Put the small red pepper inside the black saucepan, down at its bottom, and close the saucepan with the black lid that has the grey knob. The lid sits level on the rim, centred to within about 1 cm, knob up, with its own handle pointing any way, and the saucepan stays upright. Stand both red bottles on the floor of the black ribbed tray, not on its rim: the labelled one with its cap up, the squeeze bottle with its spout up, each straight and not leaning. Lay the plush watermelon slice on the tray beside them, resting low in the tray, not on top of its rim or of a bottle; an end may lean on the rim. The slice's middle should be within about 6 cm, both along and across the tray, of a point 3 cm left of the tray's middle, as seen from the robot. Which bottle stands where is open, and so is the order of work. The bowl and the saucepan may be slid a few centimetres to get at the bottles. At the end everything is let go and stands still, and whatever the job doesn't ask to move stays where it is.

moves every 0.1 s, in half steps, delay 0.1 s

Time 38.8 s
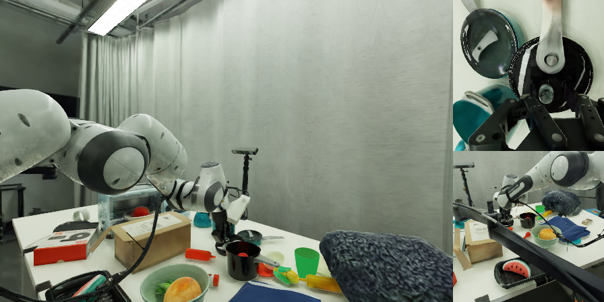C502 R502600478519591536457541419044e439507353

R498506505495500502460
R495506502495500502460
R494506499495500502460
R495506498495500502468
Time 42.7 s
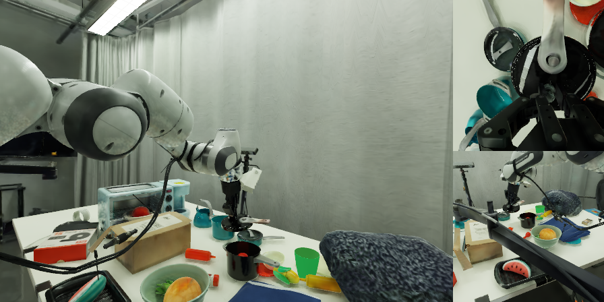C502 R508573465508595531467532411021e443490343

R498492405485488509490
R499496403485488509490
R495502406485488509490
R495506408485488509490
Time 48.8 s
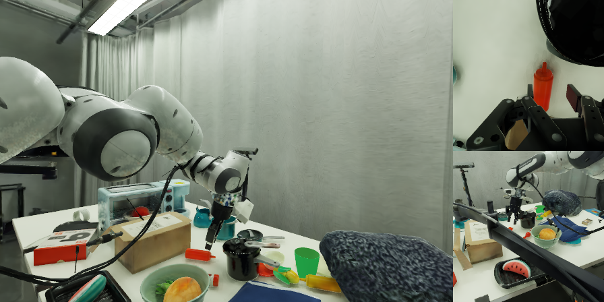C502 R486594452472595515476508403051e447496342

R484512511496502509500
R484512511497502507500
R486508507497502507500
R489504506496502505500
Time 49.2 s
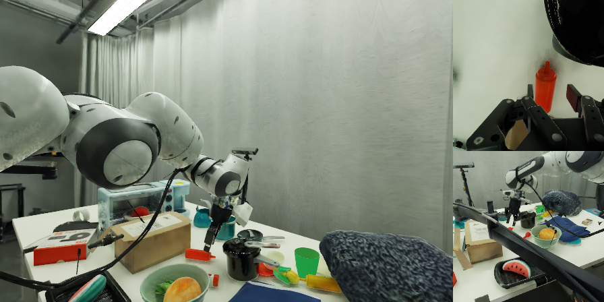C502 R485596454470594515475507403051e448499344

R489498504496502505500
R492496503496502505500
R493496501496502505500
R493496501
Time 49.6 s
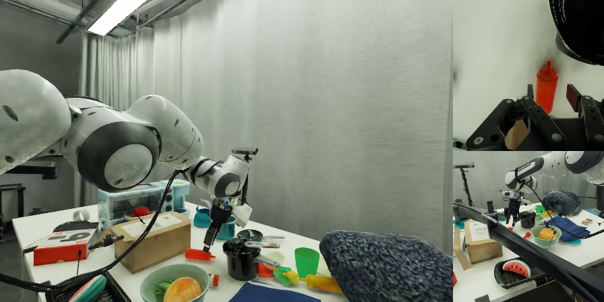C502 R484597454470594515475507403051e448500344

R495498502
R495498502
R497500501
hold
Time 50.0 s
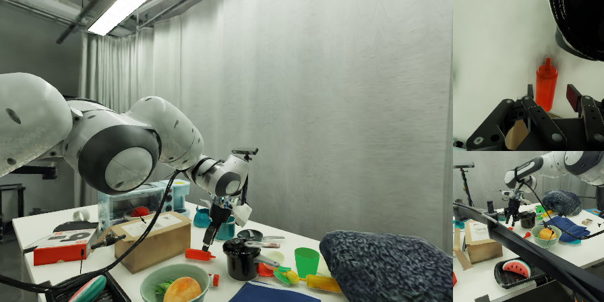C502 R483596454468594513474505403051e447501345

hold
hold
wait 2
R499520502489500500500
R497540507478498501500
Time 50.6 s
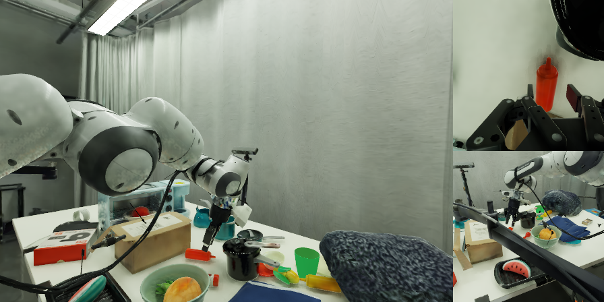C502 R483596454468594513474504403051e447502346

R500542511478498499500
R502554514486498496500
R508562512492500494500
R514554504494500493500
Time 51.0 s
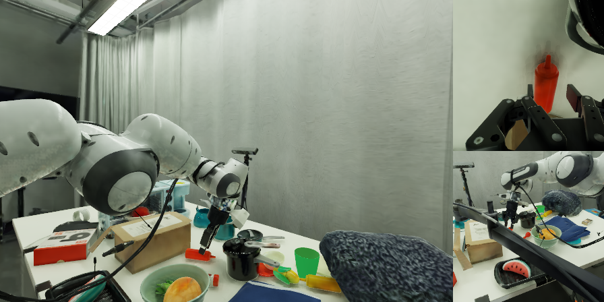C502 R480601455464593505475496403051e445511350

R517544497497500492500
R519526495497500492500
R517514497497498492500
R518506499500498491460
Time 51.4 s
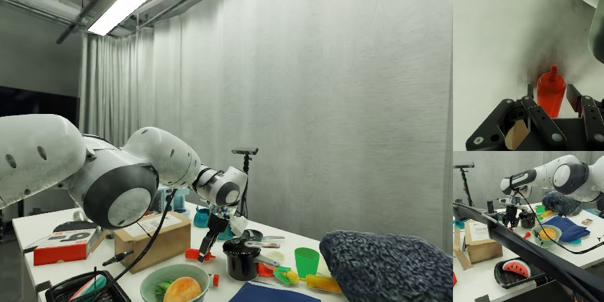C502 R479607455464593504475494403051e444517352

R516504498498498490460
R515504496498498490460
R515504496498498490462
R513504495499498493465
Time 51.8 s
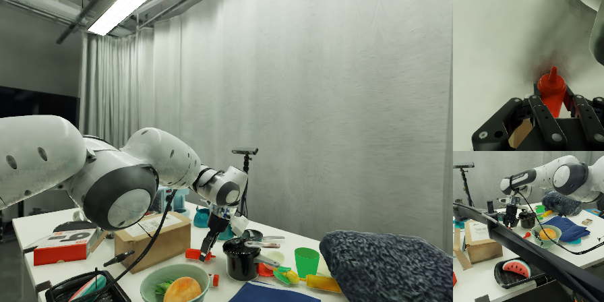C502 R480607456465593504475495403035e444517352

R511504496498500495465
R508486492500500496465
R503468488
R495440481
